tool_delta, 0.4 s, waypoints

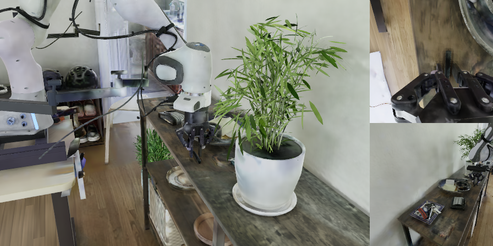R 41 532 998, 0 100 0, 97 0 25, 25. Camera 553, 0 39 92, 100 -1 0

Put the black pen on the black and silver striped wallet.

R498503511500500499499
